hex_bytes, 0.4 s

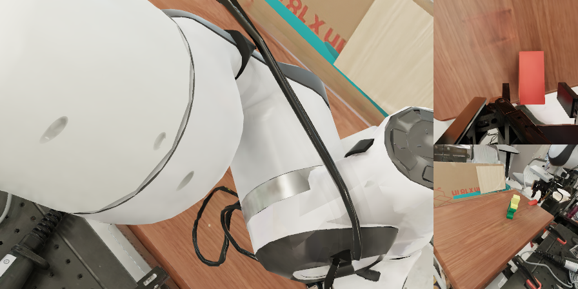R 153 775 206, -1 100 0, 91 1 42, 58. Camera 812, 0 90 44, 100 0 0

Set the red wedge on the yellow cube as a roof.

8047FD879800800800588
